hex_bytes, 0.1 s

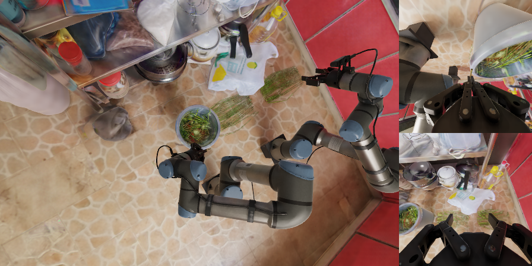R 740 822 366, -25 86 45, 88 1 47, 88. L 290 1083 -2, 71 66 24, -32 0 95, 3. Camera 1404, 24 97 9, 97 -24 0

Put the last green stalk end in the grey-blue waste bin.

8008008008008008000008058C6874800800800F8B
